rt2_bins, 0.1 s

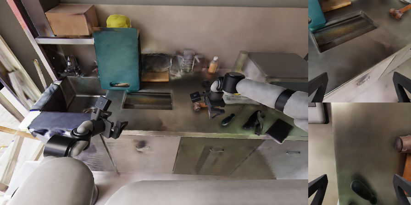R 557 -216 106, 0 0 -100, 100 1 0, 89. L 459 207 164, 71 -51 -48, -57 -82 3, 89. Base. Camera 65 63 660, 70 -1 -71, -1 -100 1

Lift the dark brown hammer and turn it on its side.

0 128 128 128 128 128 128 3 128 128 128 128 128 128 2 132 128 128
